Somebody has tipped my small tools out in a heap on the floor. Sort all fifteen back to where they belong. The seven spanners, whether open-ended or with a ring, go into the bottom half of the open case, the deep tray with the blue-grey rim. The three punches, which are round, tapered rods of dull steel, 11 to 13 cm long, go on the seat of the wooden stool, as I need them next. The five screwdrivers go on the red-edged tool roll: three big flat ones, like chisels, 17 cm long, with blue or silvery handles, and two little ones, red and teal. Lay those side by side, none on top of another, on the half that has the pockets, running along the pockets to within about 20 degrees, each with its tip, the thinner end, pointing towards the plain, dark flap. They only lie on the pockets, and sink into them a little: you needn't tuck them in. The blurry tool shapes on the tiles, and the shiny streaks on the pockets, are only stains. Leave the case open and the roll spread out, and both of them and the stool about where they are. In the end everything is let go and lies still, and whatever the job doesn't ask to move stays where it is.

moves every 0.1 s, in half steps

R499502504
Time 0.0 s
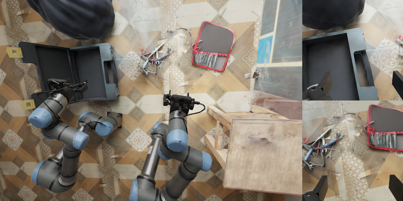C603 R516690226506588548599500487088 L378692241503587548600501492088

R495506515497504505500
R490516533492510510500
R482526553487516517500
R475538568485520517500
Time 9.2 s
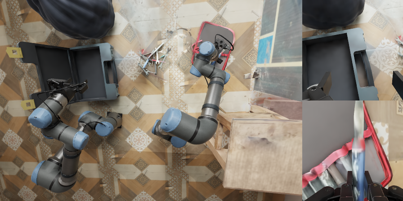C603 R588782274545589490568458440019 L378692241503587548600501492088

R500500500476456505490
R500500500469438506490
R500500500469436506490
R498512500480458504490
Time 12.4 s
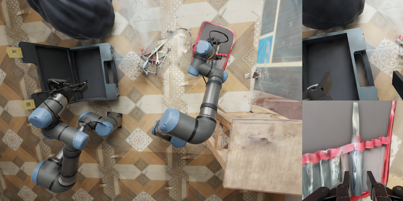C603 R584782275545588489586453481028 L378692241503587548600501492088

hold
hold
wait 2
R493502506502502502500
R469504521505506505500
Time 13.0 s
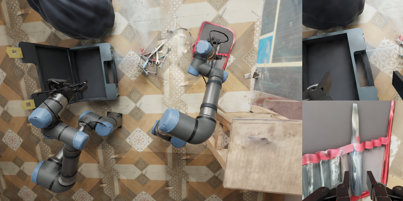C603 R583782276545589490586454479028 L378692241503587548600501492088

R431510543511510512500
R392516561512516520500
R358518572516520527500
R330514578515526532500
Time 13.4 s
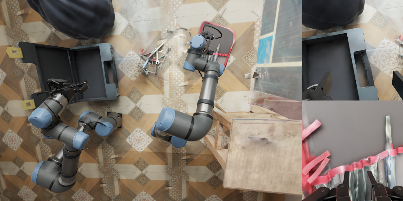C603 R564784287533594494589467467028 L378692241503587548600501492088

R307512574513530534500
R289506568509534535500
R280502553505536536500
R280494541499536535500
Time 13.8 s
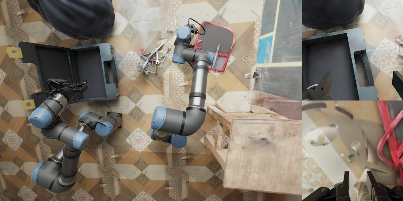C603 R526784299510599495584489447028 L378692241503587548600501492088

R291490526494534532500
R311486514491530528500
R340488504490526522500
R378490501491520518500
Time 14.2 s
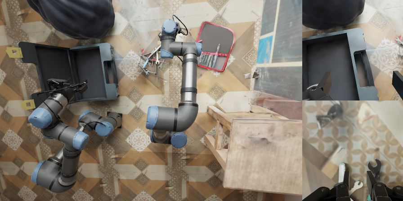C603 R494781302492599490574499433028 L378692241503587548600501492088

R422494500494514509500
R465500497497506505500
R491502498
R500504498
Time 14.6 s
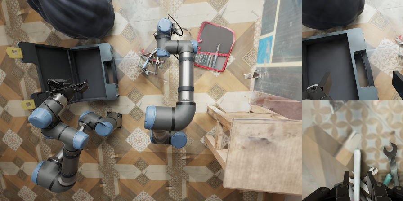C603 R486780302489599489571500430028 L378692241503587548600501492088

R502504498
R502504500
R502504500
R500504500
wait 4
R497512496
R497524495
R494534493502502498500
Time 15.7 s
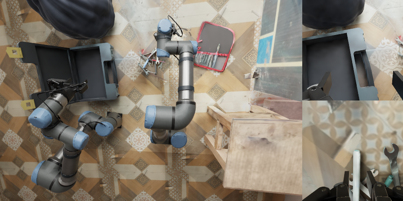C603 R486783301489599489571500430028 L378692241503587548600501492088

R493534493
R495524495
R497524495
R497524496
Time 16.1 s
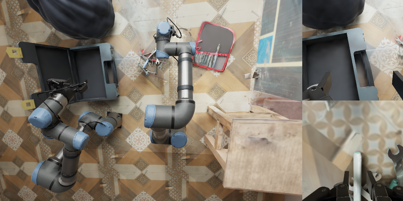C603 R486787300489599490571500429028 L378692241503587548600501492088

R495530495
R495526497
R497522496
R498512498500500500473
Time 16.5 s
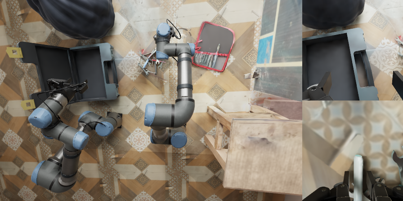C603 R485791300489599490571500429028 L378692241503587548600501492088

R498504498500500500473
R498500498500500500473
R500500498500500500487
R500500498500500500487
R500500498500500500487
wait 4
R500488500
R502476502
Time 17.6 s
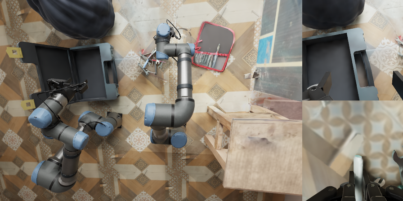C603 R485791300489599489571500429013 L378692241503587548600501492088

R503466504
R503470505
R503470504
R502468502
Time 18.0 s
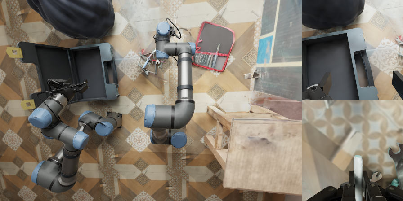C603 R485787300489599489571500429013 L378692241503587548600501492088

R502468502
R503480504
R503490504
R502494502
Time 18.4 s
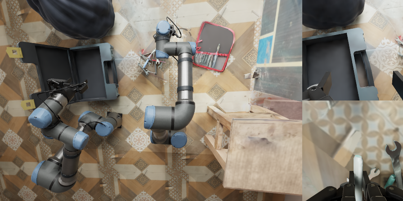C603 R485783300489599489571500429013 L378692241503587548600501492088

R502496502
R502496502
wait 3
R529498500501508496490
R603498495503528485490
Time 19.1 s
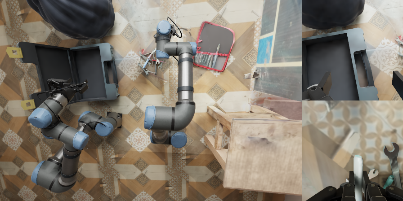C603 R489783300491599490568499427013 L378692241503587548600501492088

R705496483507556472490
R791492457510582459490
R707492464508560470490
R720488437509566465490
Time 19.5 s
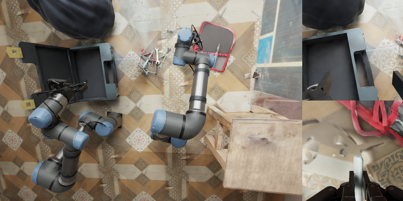C603 R529782295508600496534493406013 L378692241503587548600501492088

R737482409511574463490
R711484416510566467490
R676482411510560471490
R645484411509552474490
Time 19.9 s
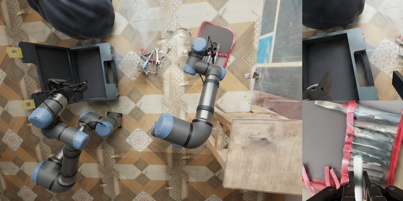C603 R565779279526596495494497400013 L378692241503587548600501492088

R649482402509554474490
R566490454503524487490
R514498489501506496490
hold
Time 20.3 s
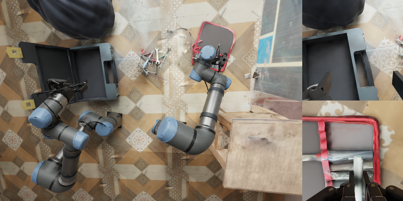C603 R578777270533594493477501403013 L378692241503587548600501492088

hold
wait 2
R500502500514542497490
R500502500529584494490
R500502500541616492490
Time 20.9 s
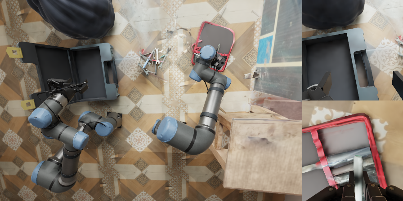C603 R578777270533594492448512416013 L378692241503587548600501492088

R500502500541616492490
R500500500541616492490
R500500498541616492490
R502498500541616490490
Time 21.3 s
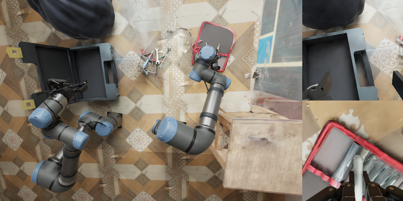C603 R578777270533594492408531477013 L378692241503587548600501492088

R502498500541616490490
R502510500527574492490
R500524500512532498490
R498536500
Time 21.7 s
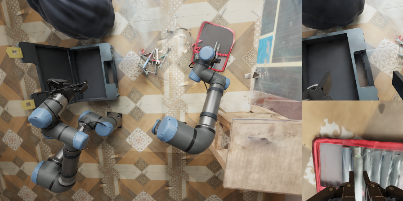C603 R578778270534594493409534521013 L378692241503587548600501492088

R498536500
R500530500
R500530500
R500530500
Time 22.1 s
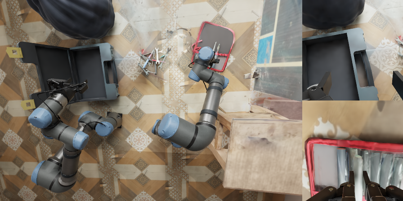C603 R578784270534594493408534521013 L378692241503587548600501492088

R500534498
R500530498
R500528500
R500522500
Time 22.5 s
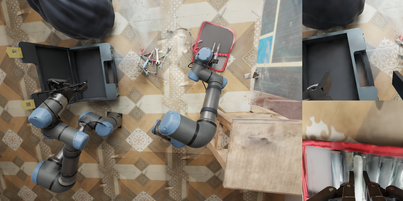C603 R578789270534594493408534521013 L378692241503587548600501492088

R500512500500500500514
R500504498500500500509
R500502500500500500509
hold
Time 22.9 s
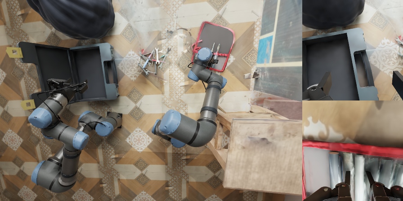C603 R578790270534594493408534521023 L378692241503587548600501492088

hold
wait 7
R496488501
R492478502
R488466502
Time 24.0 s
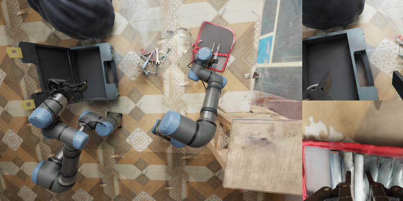C603 R578789270533594492408534521022 L378692241503587548600501492088

R488466502
R488464502
R488468502
R492478502
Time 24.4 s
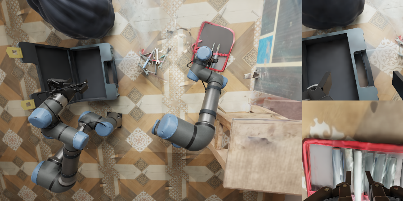C603 R576783271533594492408534521022 L378692241503587548600501492088

R496490501
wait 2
L505500505
L518504517496500499500
L538508535489500498500
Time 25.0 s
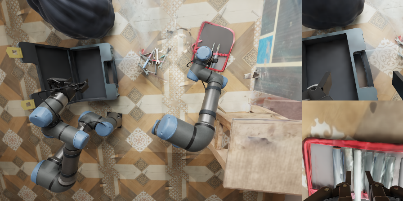C603 R575782271534594493408534521022 L380692243503588547600501492088

L562516555483500497500
L584526571479498498500
L605538583477498499500
L623552591474498501500
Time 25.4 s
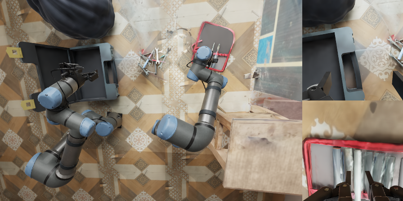C603 R575782271534594493408534521022 L395697256504593535600499493088

L642568595470498502500
L656586595468496504500
L667604590468494504500
L676622580467492507500
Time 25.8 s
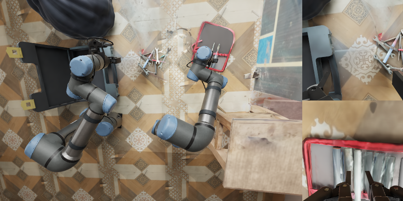C603 R575782271534594493408534521022 L423713273500599517600500496088

L680640569467492509500
L677654556468492513500
L669664539470494514500
L658668525473492516500
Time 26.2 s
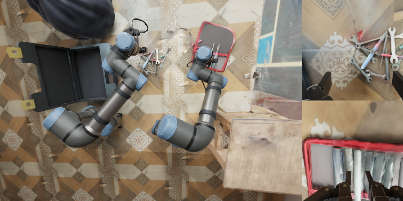C603 R575782271534594493408534521022 L450737282494600499600506500088

L645666509477494515500
L626658499481494516500
L606642489483494516500
L583620485486494513500
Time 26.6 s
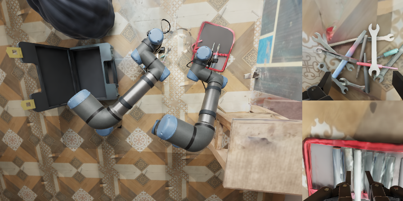C603 R575782271534594493408534521022 L476768282483597484598517503088

L560592486490496510500
L535558491493498506500
L518526496
L504506499
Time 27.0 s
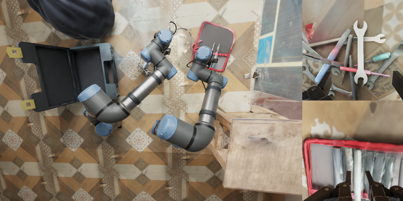C603 R575782271534594493408534521022 L482777281480596480598521504088

hold
hold
hold
L500508498500500500460
L498516498500500500460
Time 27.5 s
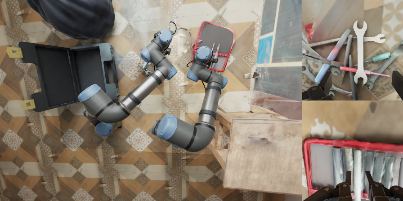C603 R575782271534594493408534521022 L482778281480596480598521504078

L497524496500498500460
L497526496498498500460
L495524497498498500471
L495524497498500500481
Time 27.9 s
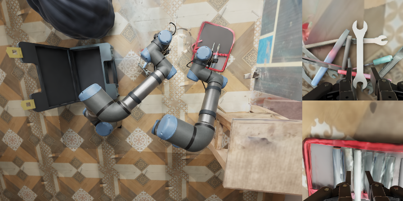C603 R575782271534594493408534521022 L481782280481596479598521505028

L495524497
L497526496
L495528495
L494528493
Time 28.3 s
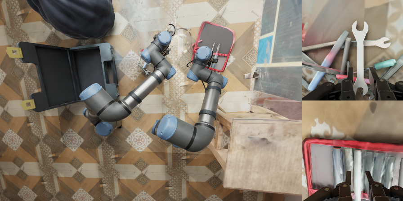C603 R575782271534594493408534521022 L481786280481596479598521504026

L493528493
L494526493
L497520495
L497510496500498500475
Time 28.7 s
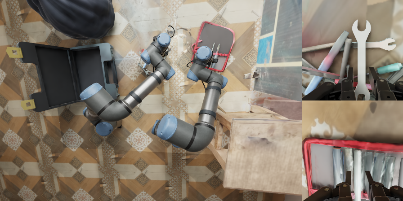C603 R575782271534594493408534521022 L480790279481596479598521504026

L500504500500498500475
L500502498500500500476
L500500500500500500489
L500500500500500500489
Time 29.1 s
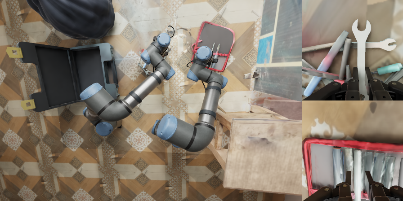C603 R575782271534594493408534521022 L480790279481596479598521505012

L500500500500500500489
hold
hold
hold
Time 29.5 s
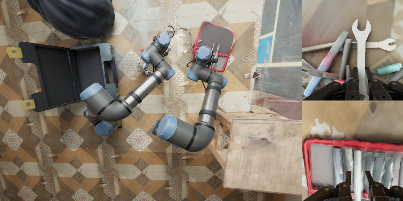C603 R575782271534594493408534521022 L480790279481596479598521505012

hold
L502490502
L505478505
L506466507
L506470507
L503470504
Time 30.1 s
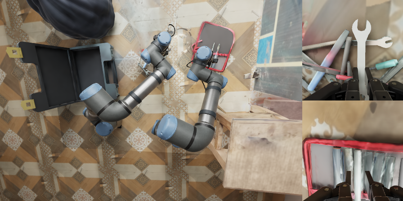C603 R575782271534594493408534521022 L481786279480596479598521505012

L503470504
L500468502
L500480502
L500490502
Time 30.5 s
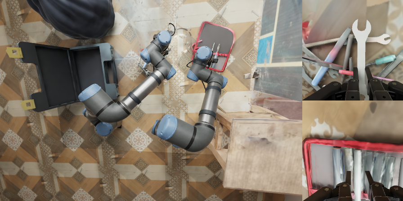C603 R575782271534594493408534521022 L481782279480596479598521505012

L500496502
L500496502
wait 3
L482492510502494500490
L425480532506478499490
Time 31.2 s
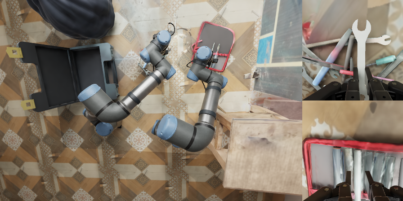C603 R575782271534594493408534521022 L479781281481596479598521507012

L344462556510454498490
L263446569516432497490
L204436560520414496490
L295456534514440499490
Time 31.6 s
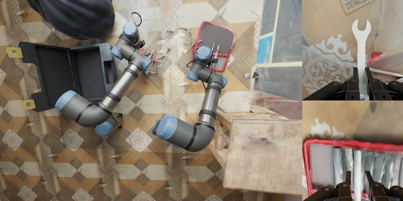C603 R575782271534594493408534521022 L444773291490598482589517542012

L276458511514434499490
L248458484516426499490
L270462482516434499490
L290466459516436499490
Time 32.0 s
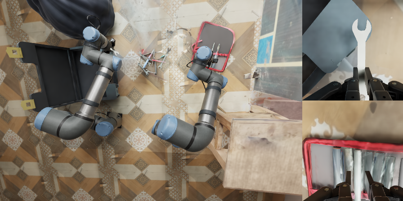C603 R575782271534594493408534521022 L398765290497599490561510579012

L291474439514434499490
L240468408518416498490
L309476415515434501490
L383488438508458500490
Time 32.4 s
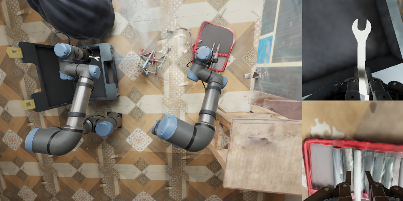C603 R575782271534594493408534521022 L361760276500600499522501597012

L449496472504480501490
L489500494
hold
hold
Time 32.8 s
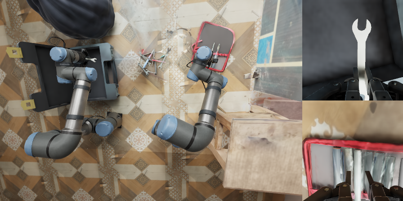C603 R575782271534594493408534521022 L357760274499600500517500599012

hold
L491536504498492500490
L469614506500470500490
L447684499500450500490
L449674488500450500490
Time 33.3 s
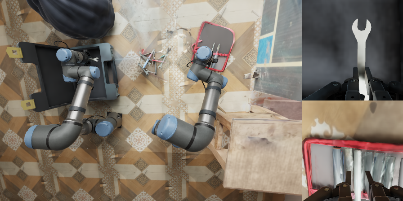C603 R575782271534594493408534521022 L352776275499600500502500600012

L471594490498472498490
L491526496500492498490
hold
hold
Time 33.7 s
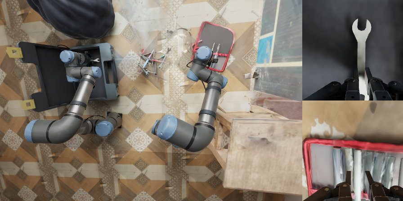C603 R575782271534594493408534521022 L349788273500600500490500600012

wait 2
L500508500
L500514500
L500520500
L500518498
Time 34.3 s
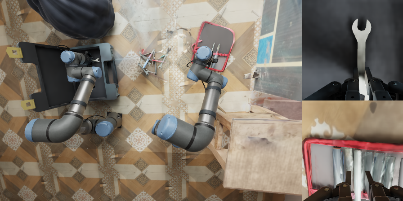C603 R575782271534594493408534521022 L349790273500600500490500600012

L500516498
L500510498498500500514
L500506500498500500509
L500502500498500500509
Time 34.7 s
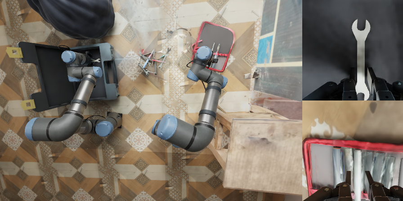C603 R575782271534594493408534521022 L349791273500600499490501600021

hold
hold
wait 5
L500488500500500500505
L500476500500500500505
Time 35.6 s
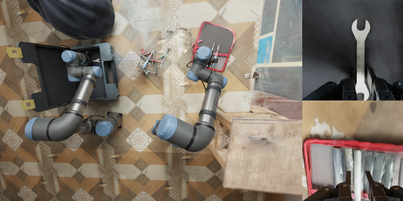C603 R575782271534594493408534521022 L349791273500600499490501600021

L500466500502500500505
L500468500
L500480500
L500492500
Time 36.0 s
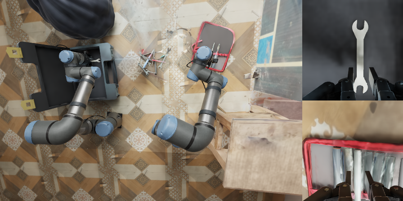C603 R575782271534594493408534521022 L349786273500600500490500600026

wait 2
R496500501500498500500
R479502506499490504500
R453502512499476506500
R426504517498462511500
